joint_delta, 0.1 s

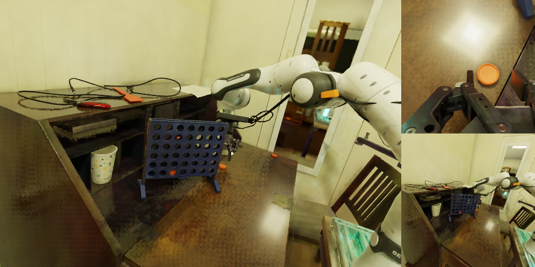R joints -34 59 -4 -58 21 80 20, 541 -289 36, -29 58 -76, 87 49 4, 50. Camera 332 594 439, 33 -89 -33, -91 -40 15

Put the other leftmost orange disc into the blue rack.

R506484500453500527489499
